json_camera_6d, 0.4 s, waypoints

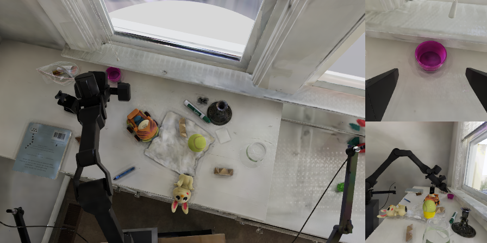R -271 -141 1092, 4 -54 84, 100 5 -1, 83. Camera 1072, -1 -29 -96
{"arm": {"position": [-0.271, -0.141, 1.092], "rotation": [0.038, -0.843, -0.536, 0.999, 0.052, -0.012], "gripper": 0.083}}

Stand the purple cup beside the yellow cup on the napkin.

{"arm": {"position": [-0.266, -0.184, 1.151], "rotation": [0.039, -0.843, -0.537, 0.999, 0.052, -0.009], "gripper": 0.083}}
